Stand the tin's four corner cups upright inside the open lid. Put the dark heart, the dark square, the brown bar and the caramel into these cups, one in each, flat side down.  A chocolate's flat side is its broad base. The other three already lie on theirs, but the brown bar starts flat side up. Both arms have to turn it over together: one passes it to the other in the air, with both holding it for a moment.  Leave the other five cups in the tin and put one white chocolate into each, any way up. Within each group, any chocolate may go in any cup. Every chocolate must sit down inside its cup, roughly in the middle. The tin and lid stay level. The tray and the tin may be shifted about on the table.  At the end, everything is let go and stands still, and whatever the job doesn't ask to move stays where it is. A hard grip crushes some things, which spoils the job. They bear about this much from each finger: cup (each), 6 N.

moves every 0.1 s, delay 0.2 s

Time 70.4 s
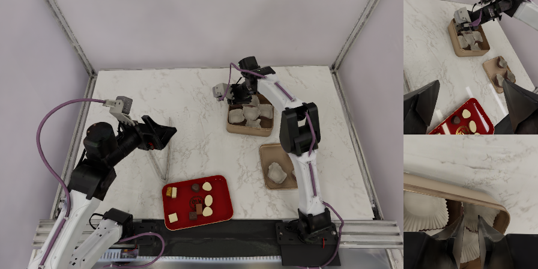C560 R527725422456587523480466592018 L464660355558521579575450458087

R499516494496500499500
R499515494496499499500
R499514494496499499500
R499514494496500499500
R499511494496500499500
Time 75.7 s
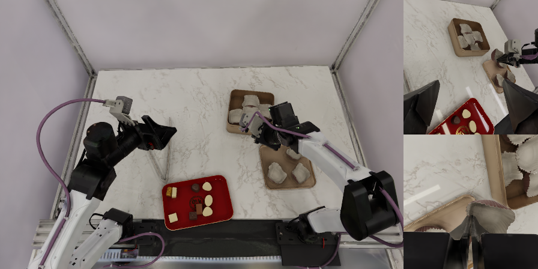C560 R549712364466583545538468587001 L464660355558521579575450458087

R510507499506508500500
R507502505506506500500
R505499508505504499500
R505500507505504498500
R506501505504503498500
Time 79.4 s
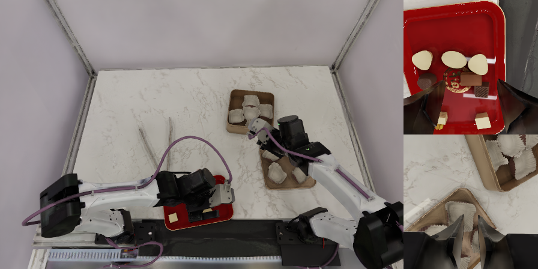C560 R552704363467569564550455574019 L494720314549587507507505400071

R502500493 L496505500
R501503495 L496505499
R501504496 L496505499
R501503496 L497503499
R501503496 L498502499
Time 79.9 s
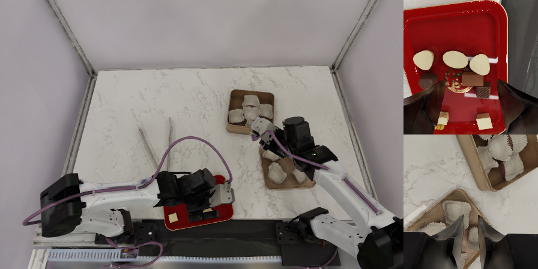C560 R553702362466568565550454574019 L494721314548587508506506400071

R501503497
R500503497
R500504497
R500503498
R500502499
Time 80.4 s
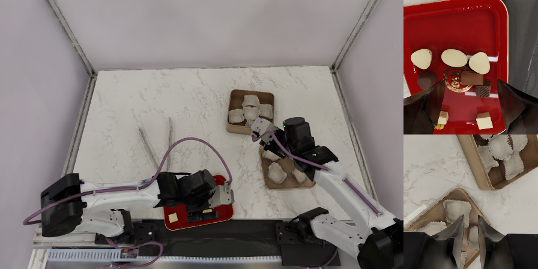C560 R553702362466568565550454574019 L493721314547588508506506400071

hold
hold
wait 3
L500506501499500503494
L500512501498499506494
L500512501498499506488
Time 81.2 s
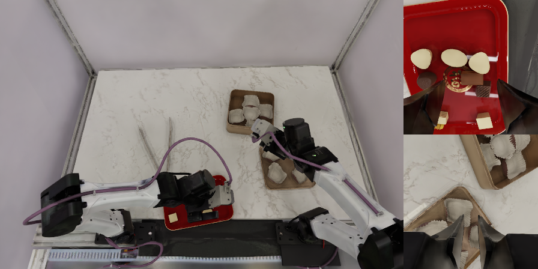C560 R553703362467569565549454574019 L493721313547588508506506400070

L501511501498499506489
L502505502499499504492
L503504502499499503500
L504501503
L505500503500499501500
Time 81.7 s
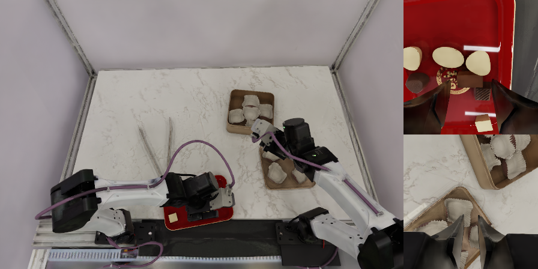C560 R553703361466569564549454574019 L491728313538592505505503400056

L506500503500499501500
L505502503499499502500
L506502503499499502500
L507499503
L507496503
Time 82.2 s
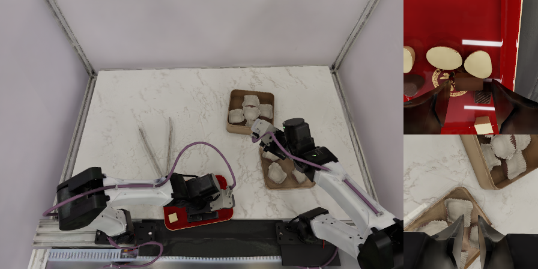C560 R553703361466569564549454574019 L490731313534594504505502400056

L507494503500499499494
L507493503500499499494
L507493503500499499488
L507493503500499499488
L505494503500499499488
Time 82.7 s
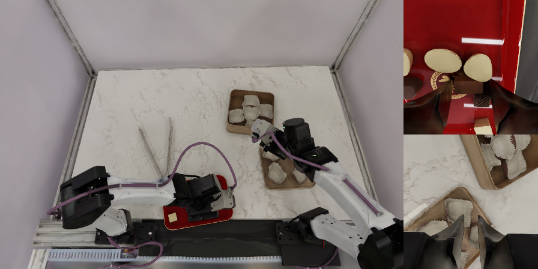C560 R553703361466569564549454574019 L491732313533594503505502400048

L501497501500499500488
L498500500500500501488
L498500499500500501488
L498501500500500501488
L498500500500500501494
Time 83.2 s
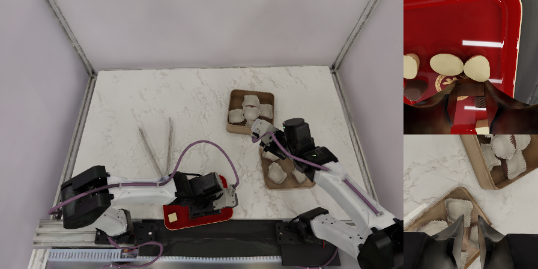C560 R553703361466569564549454574019 L493730313535594504505502400035

L498500500500500500494
L499500500500500500494
L499500500500500500504
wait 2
R497481501503497505500 L502484501502500493500
R494462501507493510500 L505467502505500486500
R490437501511488516500 L508444505506499478500
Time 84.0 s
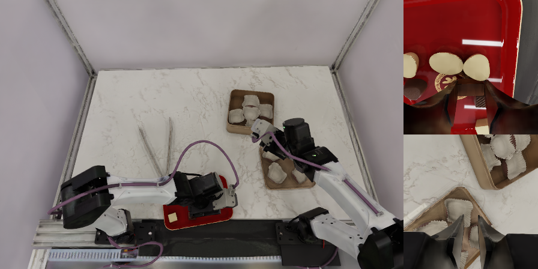C560 R553703361466568564549455574019 L492730313534594504505502400035

R487417502514484519500 L510429508505499474500
R483409500515480521500 L508424515498498479500
R480412496513478521500 L509422522490498485500
R478418493512476522500 L513418527485499488500
R476419492512475522500 L512419523481501490500
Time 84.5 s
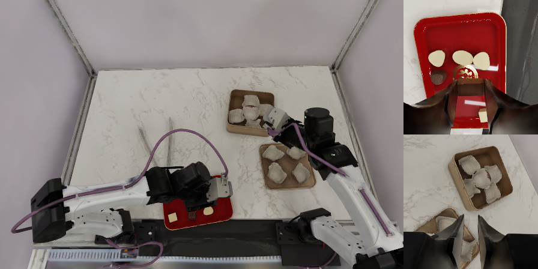C560 R549672364440542568548451573019 L496700321559580511513503401035

R472432494512474523506 L508426517478504492500
R469440497513474524506 L506428513476505493500
R468460501512477523510 L505431510476505493500
R470473503511480521506 L505432507476505492500
R474485504509483518509 L505439505476505492500
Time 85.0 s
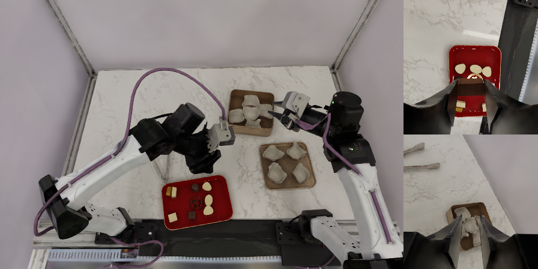C560 R539650364416511553541449576027 L502668336569573500518483403035

R476485505509485517505 L504444506476504491500
R477485504510487516509 L507454515473502485500
R479487504510488515505 L510462523470501479500
R482486503509490514507 L513475529468499474500
R485484502509491513500 L518482532468498470500
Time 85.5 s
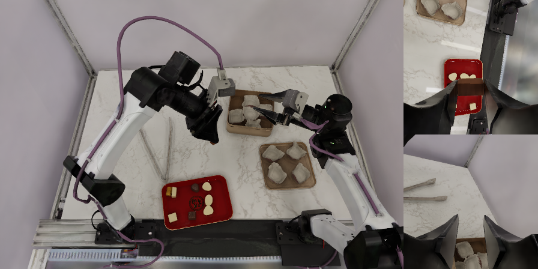C560 R531651367408493539537450578038 L504650347577562488516462409035

R488486502507493511505 L520485528472498469500
R492490501505495509500 L521484528478498469500
R495492501502497506500 L518479525485499471500
R498495501500499504500 L514472522491499472500
R499498502498500503500 L510466516495500474500
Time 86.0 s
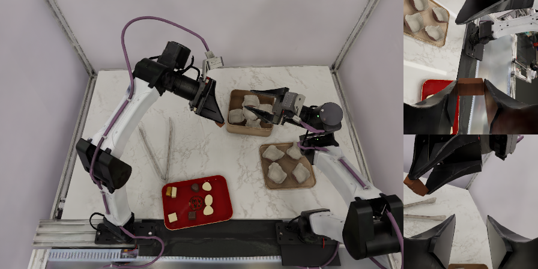C560 R526647368406479528535445576043 L510655362592534479512426434035

R500501503496501502500 L506464513497501476500
R500504505495501501500 L504466511499501478500
R500505505494501501500 L502470511499501480500
R500505505494501501500 L500474510499501482500
R500505505495501501500 L499474510499501483500
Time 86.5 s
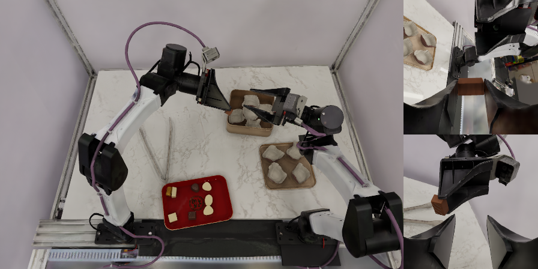C560 R526646367406477526535444575043 L514653369597514482502418443035

R500504505496501501500 L499475511499500483500
R501503504497502501500 L499481513498500484500
R501501503 L500489516496499485500
R501500502 L501496518494499487500
L500498516494498488500
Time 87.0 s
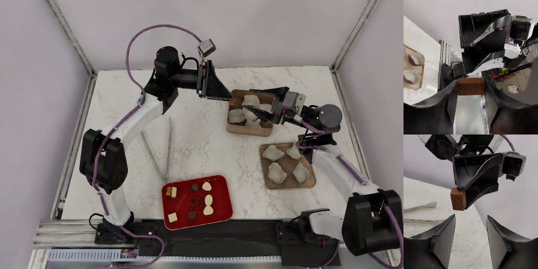C560 R526648368407478528536448578043 L516647374599496485488416448035

R501498500 L499496513496498489500
R500498499 L497494509499497492500
R500498499 L495494506500497494500
R500498499 L495495505501497496500
R500498498 L495498505501497497500
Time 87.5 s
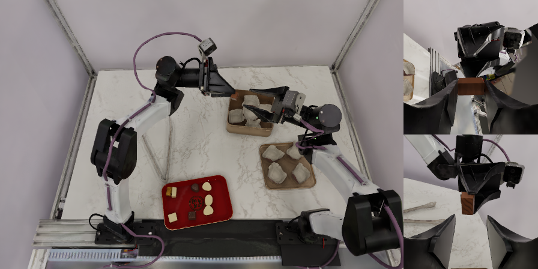C560 R526648369407477529537449578043 L518647377598487484481413454035

R500498498 L496500506501496497500
R500498499 L496500507501496497500
L497502506501497498500
L498502504
L500503502
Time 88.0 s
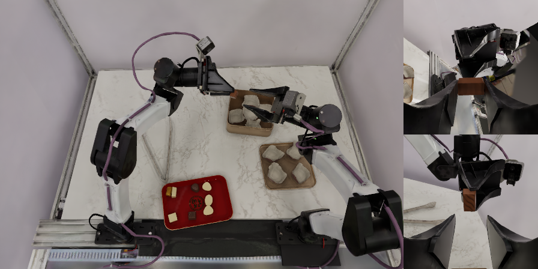C560 R526647369407477529537449578043 L517646378598484486479414453035

L501503501
L501503501
L501502501
hold
hold
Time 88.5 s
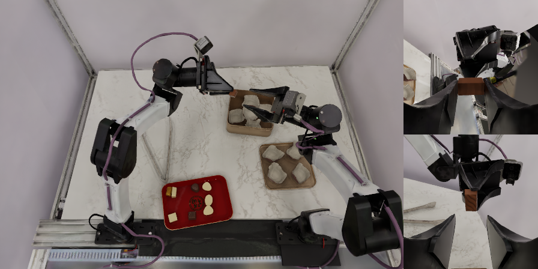C560 R526647369407477529537449578043 L516646378598484487479415452035

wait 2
R494499502
R488499505
R489499505
R490498509
R491498513
